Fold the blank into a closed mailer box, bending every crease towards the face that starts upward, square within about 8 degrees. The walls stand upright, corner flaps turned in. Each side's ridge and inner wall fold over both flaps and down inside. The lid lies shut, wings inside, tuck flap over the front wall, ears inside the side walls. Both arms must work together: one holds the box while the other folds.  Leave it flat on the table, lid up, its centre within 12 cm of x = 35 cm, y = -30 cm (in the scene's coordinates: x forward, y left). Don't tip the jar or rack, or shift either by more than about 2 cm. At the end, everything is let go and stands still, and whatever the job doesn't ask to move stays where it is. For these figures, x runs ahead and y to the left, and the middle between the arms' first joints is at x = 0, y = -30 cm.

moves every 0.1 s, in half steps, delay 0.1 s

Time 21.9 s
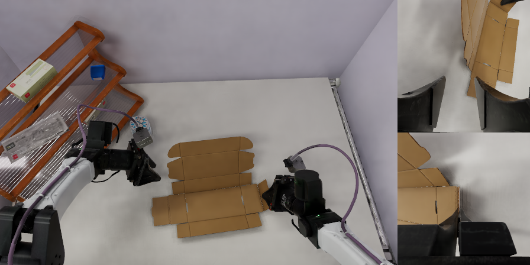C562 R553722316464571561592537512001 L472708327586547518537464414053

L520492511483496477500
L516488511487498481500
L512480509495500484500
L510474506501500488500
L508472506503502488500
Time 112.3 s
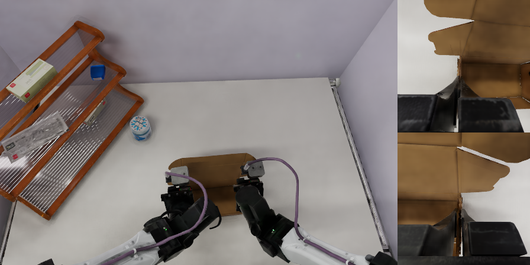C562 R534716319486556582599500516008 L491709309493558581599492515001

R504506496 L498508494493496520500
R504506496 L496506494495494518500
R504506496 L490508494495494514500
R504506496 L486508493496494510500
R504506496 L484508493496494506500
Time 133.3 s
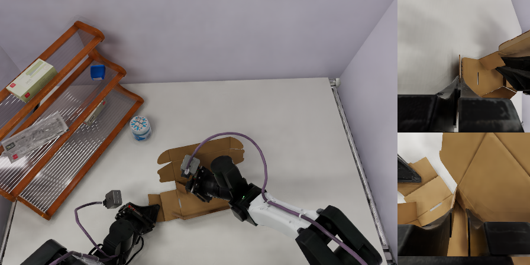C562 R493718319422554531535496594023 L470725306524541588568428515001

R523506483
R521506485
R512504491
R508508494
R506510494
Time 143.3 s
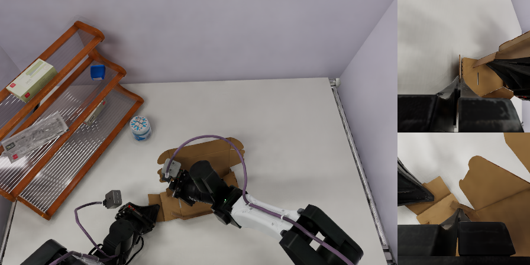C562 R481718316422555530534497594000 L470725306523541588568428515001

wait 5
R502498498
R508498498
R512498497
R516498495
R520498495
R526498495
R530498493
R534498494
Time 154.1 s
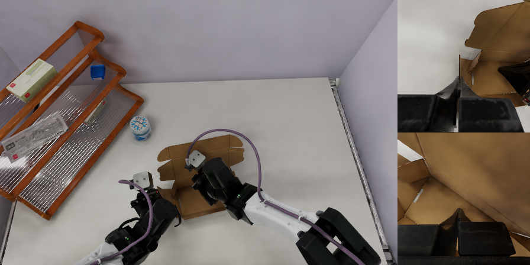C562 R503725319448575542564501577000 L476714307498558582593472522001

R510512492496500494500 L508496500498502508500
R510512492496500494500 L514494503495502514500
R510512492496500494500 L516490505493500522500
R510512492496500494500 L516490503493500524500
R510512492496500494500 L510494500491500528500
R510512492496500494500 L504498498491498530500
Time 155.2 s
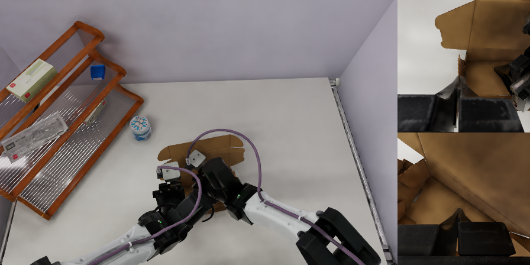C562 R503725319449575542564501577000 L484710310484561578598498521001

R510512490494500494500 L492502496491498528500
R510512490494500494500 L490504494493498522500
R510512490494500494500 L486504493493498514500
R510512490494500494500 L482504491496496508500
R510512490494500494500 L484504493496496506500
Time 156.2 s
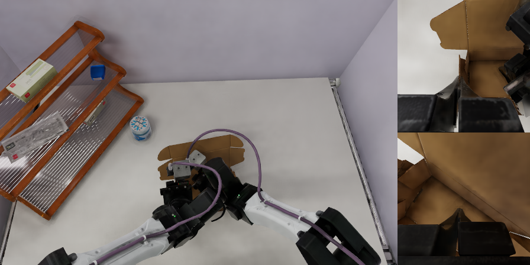C562 R503725319449575542564501577000 L484710310476561576597512521001

R510512490494500494500 L494504496
R510512490494500494500 L496504496
R510512490494500494500 L498504498
R510512490494500494500 L498504498
R510512490494500494500 L500504498
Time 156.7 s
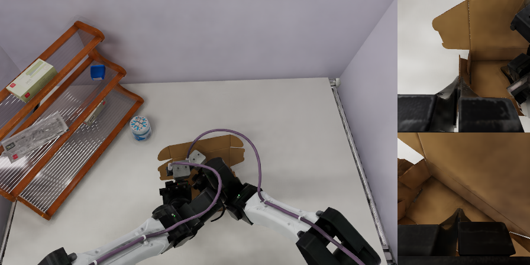C562 R503725319449575542564501577000 L483710310475561576597513521001

R510512490494500494500 L500504498
R510512490494500494500 L502504498
R510512490494500494500 L500504498
R510512490494500494500 L500504496
R510512490494500494500 L500502496
R510512490494500494500
R510512490494500494500
R510512490494500494500
R510512490494500494500
R510512490496500494500
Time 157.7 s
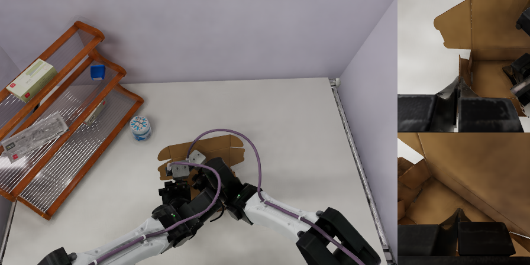C562 R503725319449575542564501577000 L483710310475561575597513522001

R510512490494500494500
R510512490494500494500
R510512490494500494500
R510512490494500494500
R510512490494500494500
R510512490494500494500
R508512490494500494500
R518494493496506496500
R526478495498512496500
R534460496498518496500
R542444498500522496500
R546424498504532502514 L500498504
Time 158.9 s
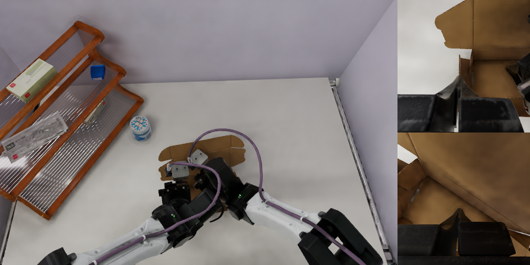C562 R507725320453577544568499573000 L483711309476562574597512521001

R542404500512538511512 L498496508
R536384502517544519522 L495492512506498502500
R532372507521546523512 L495492512506496502500
R527396513521546523525 L497492512506496502500
R523424513517542521517 L497492512506496502500
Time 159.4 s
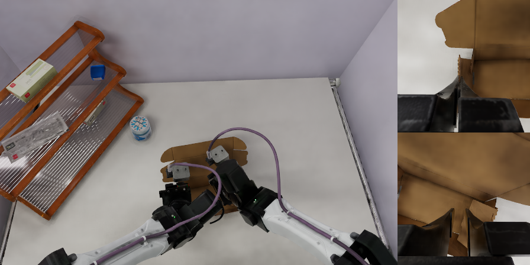C562 R519716319468576557584495554025 L483712308477564573597513520001

R520450511513536517511 L497492512506498502500
R508458508511524517500 L498492510506498502500
R500452510513518517516 L500492510506498500500
R500454508513516517516 L502492508506498500500
R502454508513516517512 L502494508
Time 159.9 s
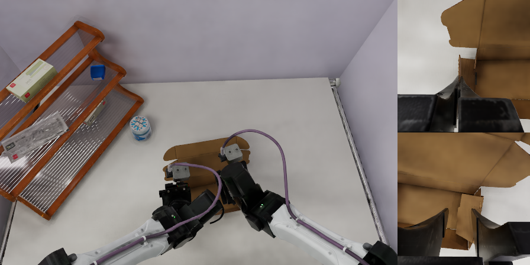C562 R525713320479573565593495537049 L483711308476563574597513521001

R502456508511518515500 L504496506
R504456510511518515500 L504498504
R502456510511516515500 L504498502
R498458506511512515500
R494460504509506512500
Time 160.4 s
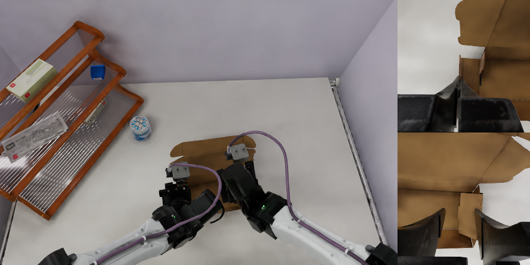C562 R528713321485572568596495527055 L483711309475561575597513521001

R490460504509504512500
R486460503509500512500
R486460503509500512500
R486460503509498512500
R484462503507498512500
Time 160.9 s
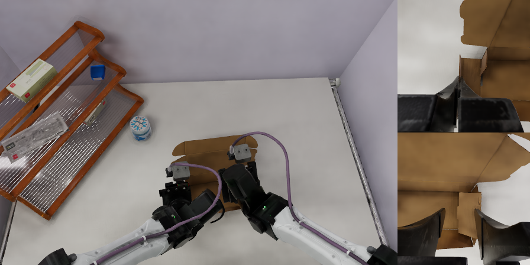C562 R529712321487571569597495524055 L483710309476561575597513521001

R484468505508498510500
R486480505504498508500
R488490505
R490494506
R490494504
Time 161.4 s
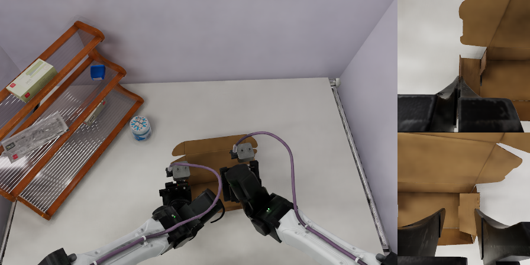C562 R528709321485569571597498523055 L483710309476561575597512521001

R490492506
R492492506
R492492506
R494492506
R494492506
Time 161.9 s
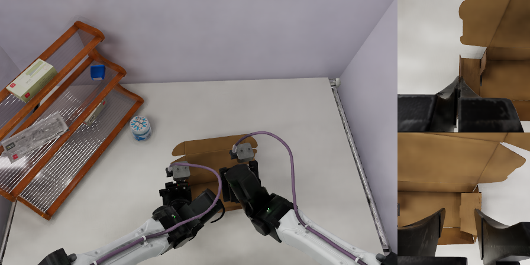C562 R528709321483569571597499524055 L483710309476561575597513521001

R496492508
R496494506
R498496504
hold
hold
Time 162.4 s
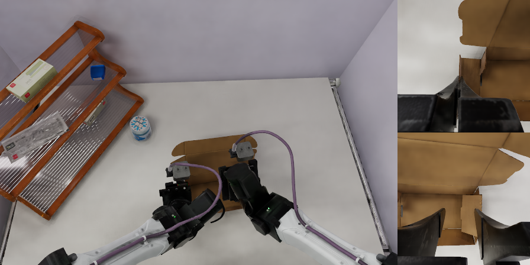C562 R527707322483568571597499524055 L483710309475561575597513521001

hold
R512506505
R522510509500502500500
R532514511
R538520510500502498500
R528536497
R519554487496496494500
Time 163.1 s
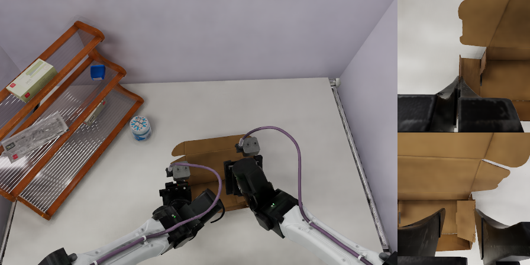C562 R530706326483566573598502520055 L483710309475561575597513521001

R513568481494496494500
R511572482494496492500
R511566482494496492500
R507552482494496492500 L504502500
R505536482494496492500 L510502500
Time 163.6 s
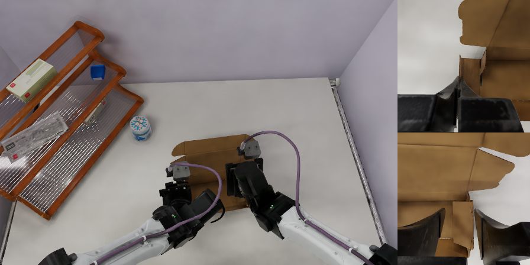C562 R531713326484566574598502520055 L483710309475561575597513521001

R501532482494496492500 L514500503
R501534478494496492500 L514500503
R497532478494496492500 L512500499
R497530478494496492500 L512500497
R497530480494498492500 L510502496
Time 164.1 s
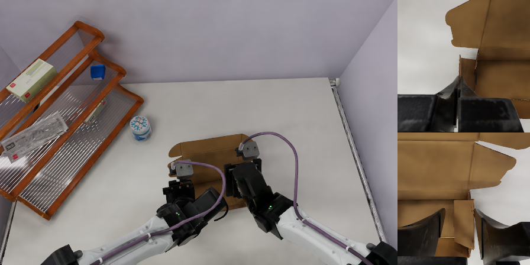C562 R530713326482565574598502521055 L486710311476561575597512522001

R499530480494498492500 L510502496
R499528482494500492500 L510502496
R497526484494500492500 L510500494
R501524486496502494500 L506500494
R503522486496502494500 L500500494
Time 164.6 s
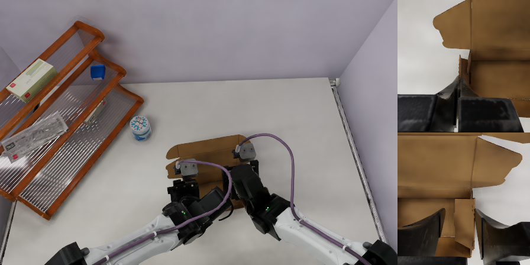C562 R529714325482566573597502523055 L489710311476561575597511521001

R505518488496502494500 L496502494
R505516488496502494500 L494502494
R505516488496500494500 L494502494
R505516488496500494500 L494502494
R504516490496500494500 L494502496
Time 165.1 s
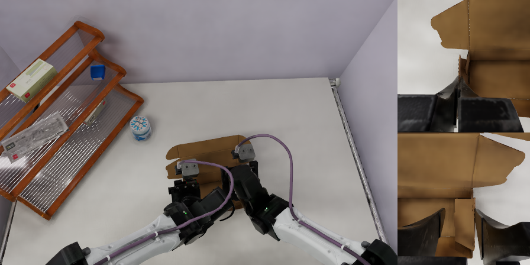C562 R528715324482566573598502522055 L489710311476561575597511522001

R506516490496500494500 L496502496
R506514492
R508510494
R506508494
R506508494
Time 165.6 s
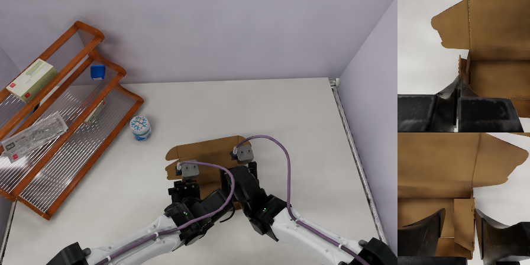C562 R528716324483567573598500522055 L489710310475561575597512522001

R506508494
R504506496
R504506496
R504506496
R504506496
R502504498
hold
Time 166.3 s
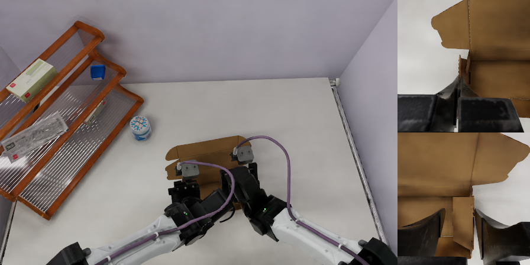C562 R529717323484568572598499522055 L489710310475561575597513522001

hold
hold
R506500500500500500486
R514500501500498500486
R518502501500498500478
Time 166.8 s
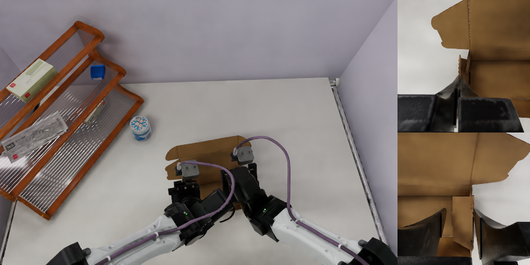C562 R529717323484568572598499522047 L489710310475561575597513522001

R520502505502498502487
R516496509504496504484
R516498509504496504488
R514500507502496502484
R514502507502496502487
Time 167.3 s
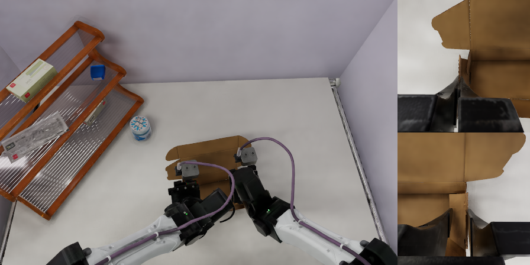C562 R532718323484568571597499522027 L489711310475561575597513522001

R514504505502498500484
R514506503500498500486
R514508503500498500486
R514512503500498500487
R514514503500498498485
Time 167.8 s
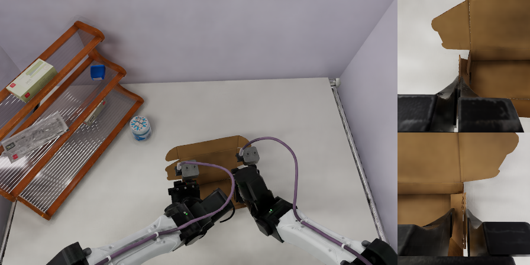C562 R533718324483567572597500523021 L489710310475561575597513522001

R516514503
R516514501
R514514501
R514514501
R514514501
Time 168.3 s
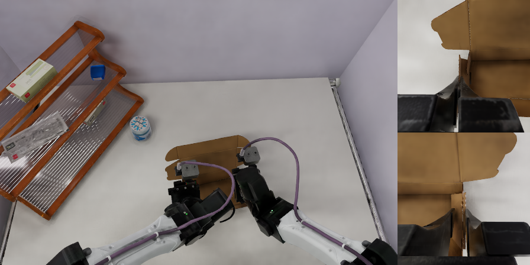C562 R533718324482567572597501524020 L489710310475561575597513522001

R514514499
R514514499
R514514499
R514514499
R514514499
R514514499
R514514499
R514514499
R506508498496500496514
R498502496
R494500494496500496509
R492494496
R492494498
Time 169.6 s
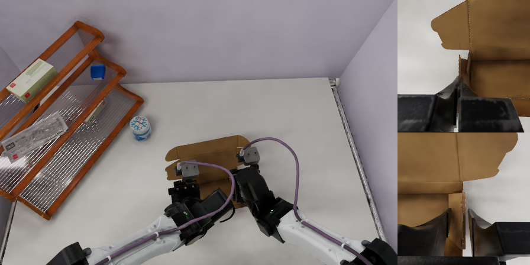C562 R533719324482567572597500524032 L489710310475561575597513522001

R496494500
R500494504498502498493
R504494504500502500493
R506494506500502500490
R508494506500502500491
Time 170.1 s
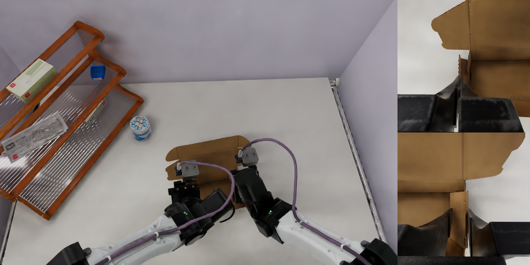C562 R532719323483567572597500524027 L489711310475561575597513522001

R508494506500502500487
R510494506500500500489
R508494504500500500486
R508492504500500500487
R508494504500498500487
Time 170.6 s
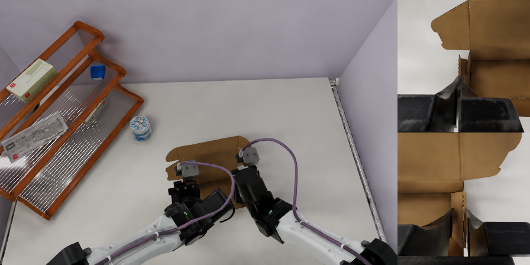C562 R533719323483567572597499523022 L489711310475561575597513522001

R508494504500498500488
R508494504
R508494504
R508494504
R506494502
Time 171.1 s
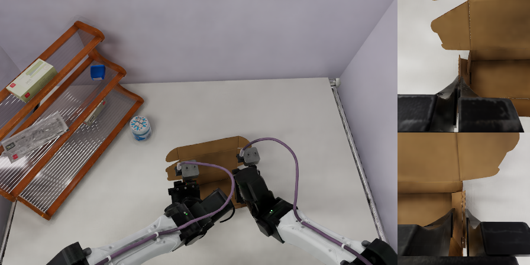C562 R533719323483568572597500523019 L489711310475561575597512522001

R506494502
R504494502
R504494502
R502494502
R500494502
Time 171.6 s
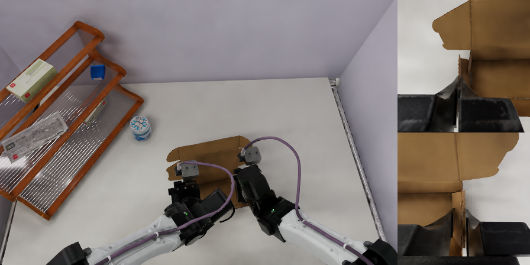C562 R534719323483568571597500523019 L489711310475561575597512522001

R498496502
R498496502
R498496502
R500496502
hold
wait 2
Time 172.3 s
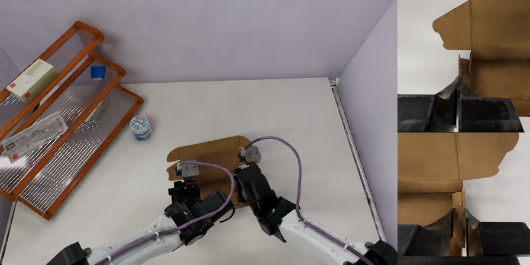C562 R534718323483568571597500524018 L489711310475562575597512522001

hold
L490502500
L482504497
L476506495
L478502495
L482500497
L484502497502502494500
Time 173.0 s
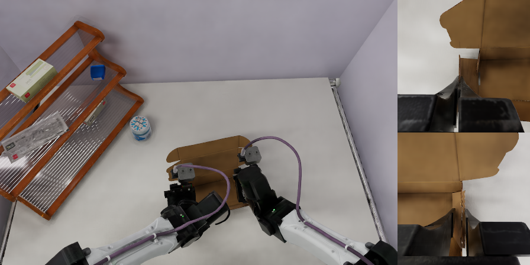C562 R534718324483568571597499524018 L485714309473561574596515522001

L486506497502502494500
L486506497502502494500
L492500500500502496514
L498494502500502496508
L500490502500502498506
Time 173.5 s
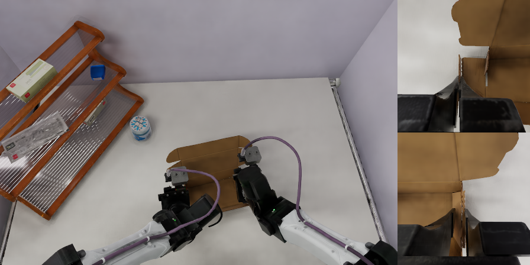C562 R534718324483568571597499524018 L482717308474561575597514522006

L500488504
L500488504
L500488504502498494500
L500490504502498494500
L500494504502498496512
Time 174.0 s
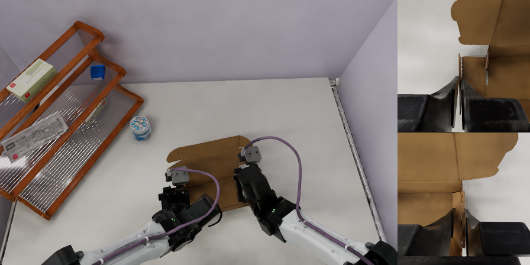C562 R534718324483568572597499524018 L482716308475562575597514521007

L500498502502498498512
L500502502500500500509
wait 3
L507488484
L512474466
L516460453
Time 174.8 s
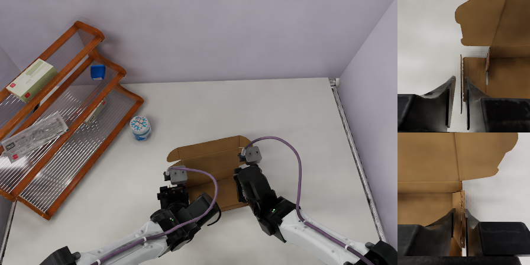C562 R535718324483568572597499524018 L481715308475562574597514521018

L521448445
L522438449506496496500
L518434453506494496500
L512452464510506496500
L503470474510520496500
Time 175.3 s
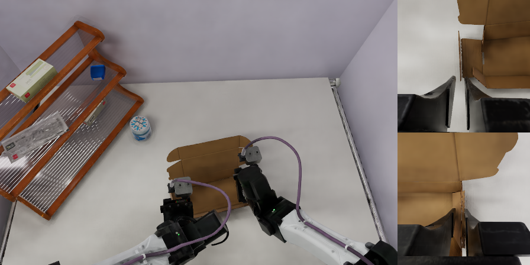C562 R535718324483568572597499523018 L485709297478564574598513518018

L501486482512532497493
L503500486512540497493
L521504489512548495492
L533506489510552492500
L539502490510554490500
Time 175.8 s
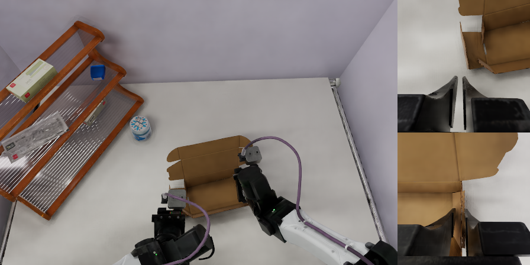C562 R535718324483568572597499523017 L482709292493561579599511501009

L543500490509554488500
L543500488509556486493
L543500488509556486493
L540504498509554488500
L538506510506550490500
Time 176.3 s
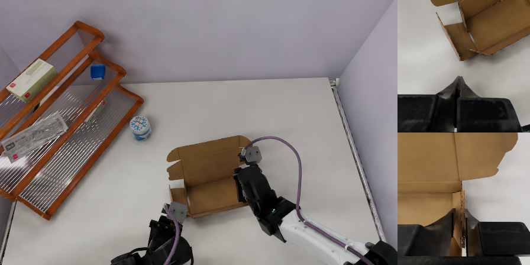C562 R535718324483568572597499523017 L483713288519559578596507471000

L537506516506544492500
L537498514506534494500
L538496510506532492500
L534500510504530494500
L526508511502530496500
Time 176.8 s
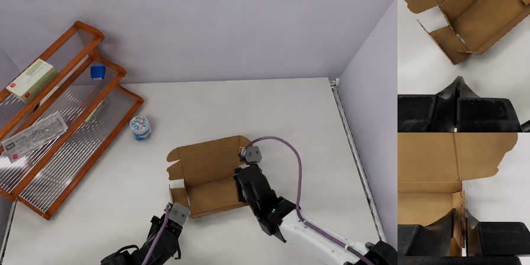C562 R534718324483567572597499523017 L486715290536558573588505453000

L524512509502530496500
L526512507502528496500
L524508503502522496500
L524502503502516496500
L522498503502512496500
